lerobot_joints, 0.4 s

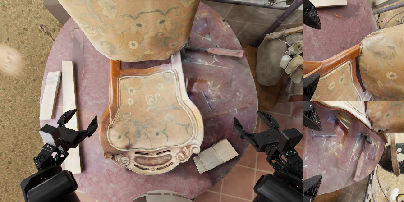R joints 19 -7 -28 -152 19 70 60, 375 -348 187, 78 19 -60, 25 -97 2, 92. L joints 19 11 28 -154 -13 73 -55, 382 330 196, 79 -23 -57, -30 -95 -2, 92. Camera 302 5 890, 18 6 -98, 1 -100 -6
{"right_j1.pos": 19.0, "right_j2.pos": -7.4, "right_j3.pos": -27.9, "right_j4.pos": -152.5, "right_j5.pos": 19.0, "right_j6.pos": 70.2, "right_j7.pos": 59.5, "right_grip.pos": 100, "left_j1.pos": 19.3, "left_j2.pos": 10.6, "left_j3.pos": 28.1, "left_j4.pos": -154.2, "left_j5.pos": -13.4, "left_j6.pos": 73.2, "left_j7.pos": -55.3, "left_grip.pos": 100}

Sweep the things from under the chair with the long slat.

{"right_j1.pos": 19.0, "right_j2.pos": -7.4, "right_j3.pos": -27.9, "right_j4.pos": -152.5, "right_j5.pos": 19.0, "right_j6.pos": 70.2, "right_j7.pos": 59.5, "right_grip.pos": 100, "left_j1.pos": 18.4, "left_j2.pos": 11.3, "left_j3.pos": 34.5, "left_j4.pos": -146.9, "left_j5.pos": -8.1, "left_j6.pos": 75.0, "left_j7.pos": -64.2, "left_grip.pos": 100}
